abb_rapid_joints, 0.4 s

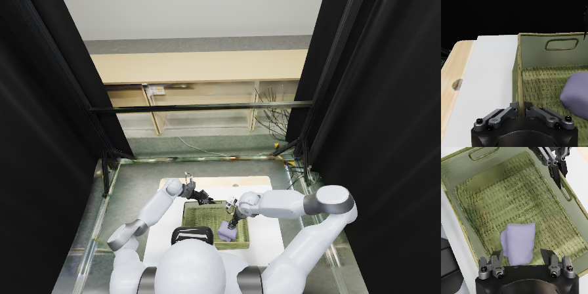R joints 45 43 -103 117 91 -41 0, 375 -110 162, 11 26 -96, 89 -45 -2, 65. L joints 18 -63 22 -65 -11 11 62, 530 -19 99, 0 -75 -66, -100 0 0, 8. Camera -106 -67 1324, 67 0 -75, -1 -100 -2
T_ROB_R: MoveAbsJ [45.1,43.3,-102.7,117.1,91.2,-41.3,0.4], vmax, fine, tool0;
T_ROB_R: g_MoveTo 65.3;
T_ROB_L: MoveAbsJ [18.0,-62.7,21.9,-65.1,-11.2,10.9,62.3], vmax, fine, tool0;
T_ROB_L: g_MoveTo 8.0;

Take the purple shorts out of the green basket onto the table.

T_ROB_R: MoveAbsJ [49.8,52.0,-107.3,117.9,111.1,-40.2,14.3], vmax, fine, tool0;
T_ROB_R: g_MoveTo 89.8;
T_ROB_L: g_MoveTo 0.5;
